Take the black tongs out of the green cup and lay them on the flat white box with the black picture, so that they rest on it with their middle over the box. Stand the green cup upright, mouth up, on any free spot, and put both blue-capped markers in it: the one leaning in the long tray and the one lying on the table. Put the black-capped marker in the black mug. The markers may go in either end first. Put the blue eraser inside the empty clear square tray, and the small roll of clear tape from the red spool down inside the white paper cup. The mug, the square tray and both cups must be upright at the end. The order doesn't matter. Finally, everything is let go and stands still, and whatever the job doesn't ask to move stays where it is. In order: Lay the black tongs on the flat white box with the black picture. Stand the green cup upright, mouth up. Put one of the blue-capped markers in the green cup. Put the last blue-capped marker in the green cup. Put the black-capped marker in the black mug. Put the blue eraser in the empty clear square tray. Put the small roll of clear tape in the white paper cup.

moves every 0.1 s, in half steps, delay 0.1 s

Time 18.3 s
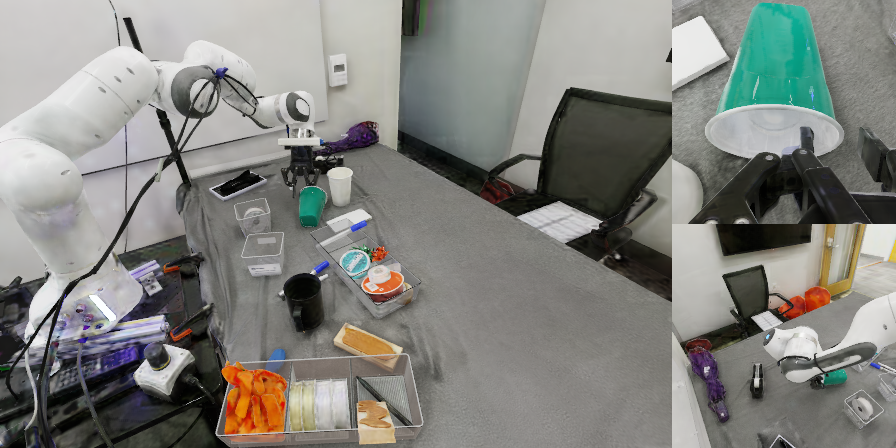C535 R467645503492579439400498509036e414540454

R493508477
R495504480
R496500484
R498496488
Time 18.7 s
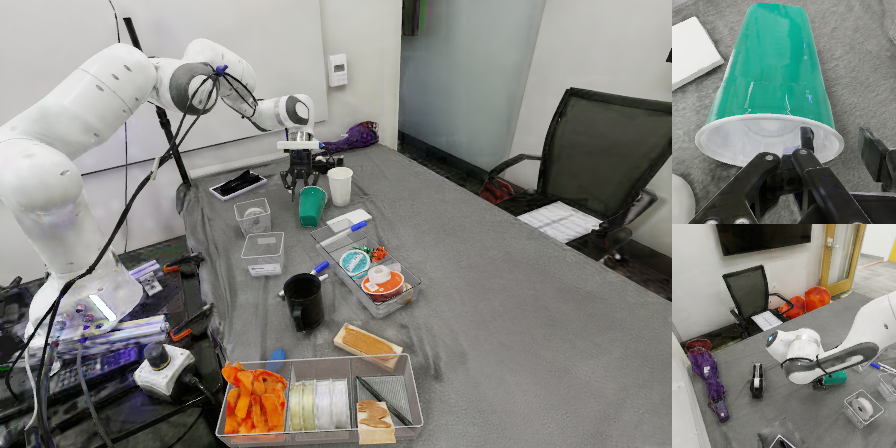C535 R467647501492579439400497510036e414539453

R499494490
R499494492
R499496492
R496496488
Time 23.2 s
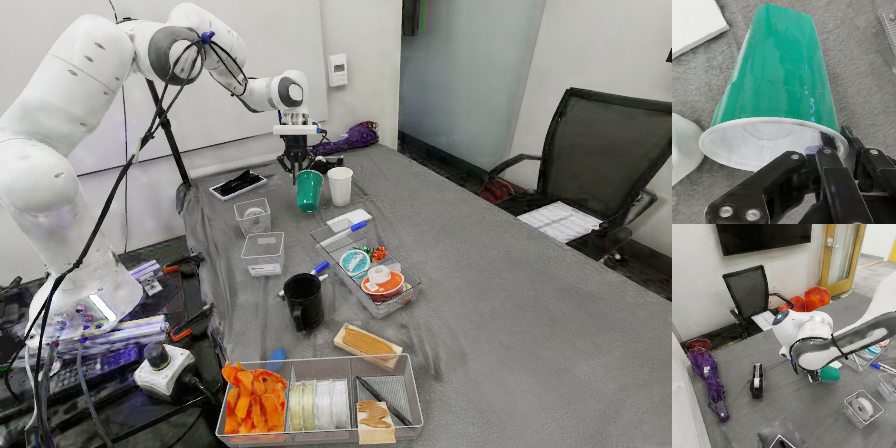C535 R466633511493593463400493501009e413518443

R439444440583474512491
R433454439582474510491
R435458443582474506491
R442460446581474504491
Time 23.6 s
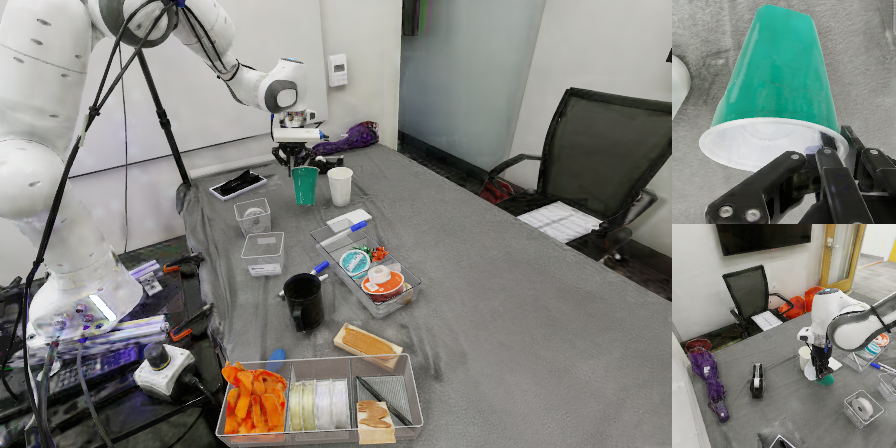C535 R460625512483598513403486481009e414498422

R448466449577476501491
R462476449554482496491
R465490453550484495491
R462500461550484497491
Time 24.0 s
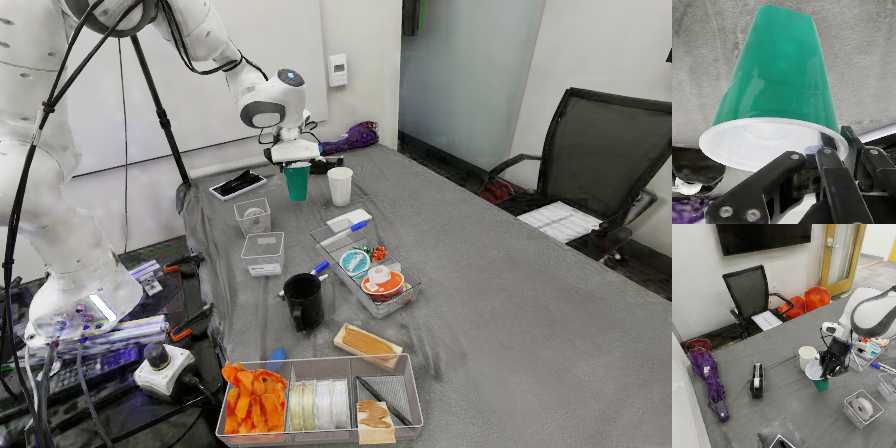C535 R455620510475585546406490467009e416493407

R463512467544486498491
R469528470536488499491
R478534473520494497491
R481532481510496497491
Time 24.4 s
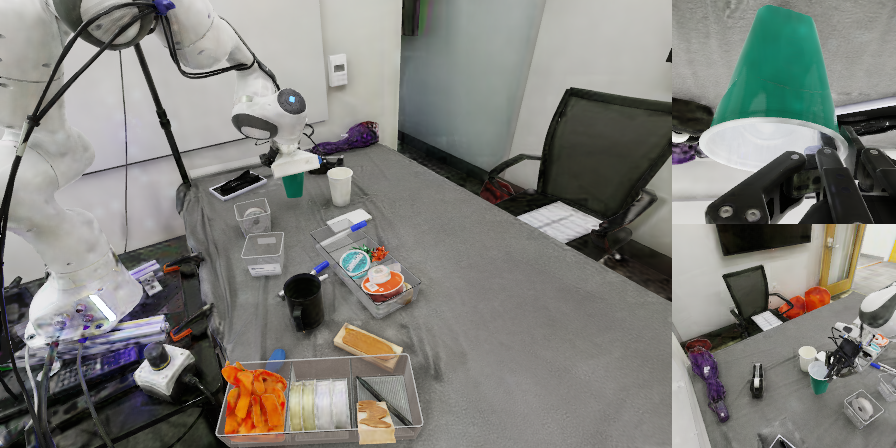C535 R453619508470572562409498459009e420495398

R481526482
R481520482495500495491
R483518482493502493491
R487518480493502493491
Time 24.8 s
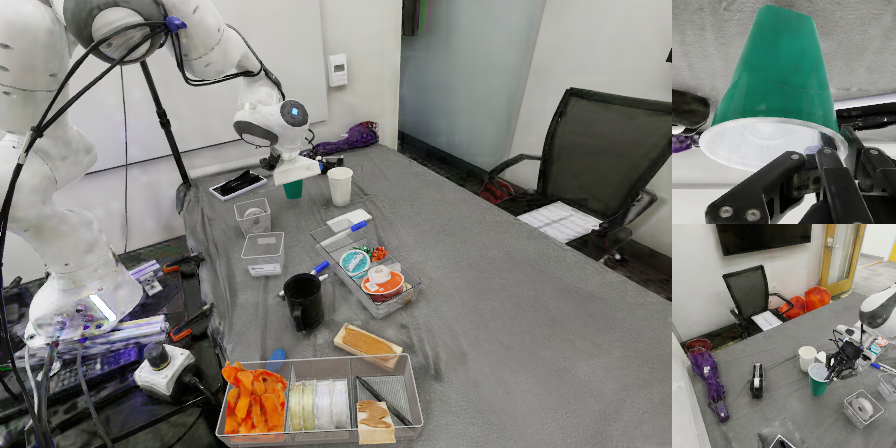C535 R452620509470570564409499458009e424497395

R487518478493500495491
R489514479493500497491
R493506483
R498500488
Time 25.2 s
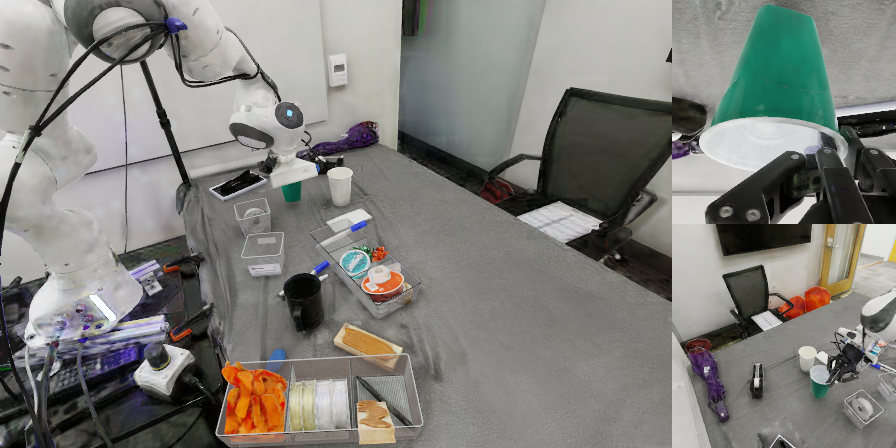C535 R450622507471572563409499459009e423497395

R503496492
R503496495
R504498497
R500500498
